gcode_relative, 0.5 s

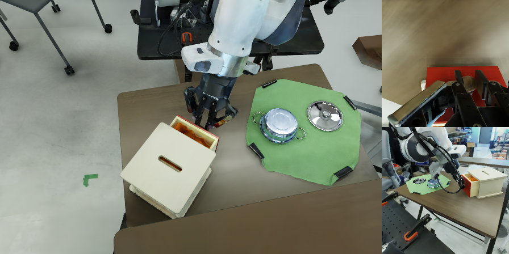R 619 -84 55, 37 -22 -90, 53 85 1, 24. Camera 924 -115 642, -46 1 -89, 0 100 1

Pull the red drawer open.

G91 G1 X-14.2 Y8.9 Z0.3 A0.0 B0.0 C0.0 S0.2
